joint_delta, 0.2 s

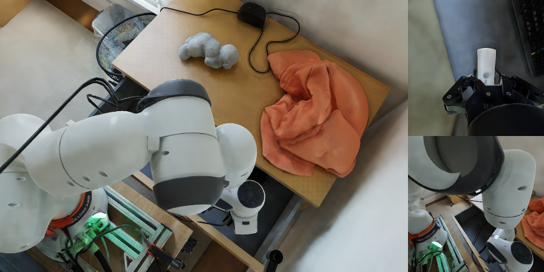R joints -49 58 1 -123 32 181 16, 267 -374 -212, -1 1 -100, 99 -12 -1, 55. Camera 98 -351 938, 27 19 -94, 57 -82 0

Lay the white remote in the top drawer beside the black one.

R507499494499501499503460
